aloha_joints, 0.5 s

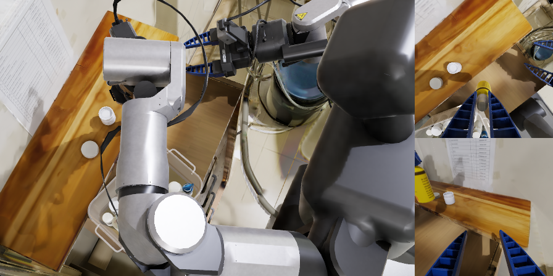R joints -5 -61 35 -134 23 29 -21, 420 -125 50, 85 46 -24, 47 -88 0, 51. L joints -116 52 -85 -90 -74 -72 -117, 444 21 152, 24 -19 -95, -61 -79 1, 18. Camera 146 366 1112, 13 -30 -95, -91 -41 0
[-2.021, 0.905, -1.485, -1.568, -1.299, -1.258, -2.045, 0.18, -0.081, -1.070, 0.607, -2.345, 0.401, 0.509, -0.367, 0.50]

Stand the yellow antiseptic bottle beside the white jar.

[-1.988, 0.686, -1.516, -1.203, -1.315, -1.260, -1.983, 0.00, -0.081, -1.070, 0.607, -2.345, 0.401, 0.509, -0.367, 0.51]
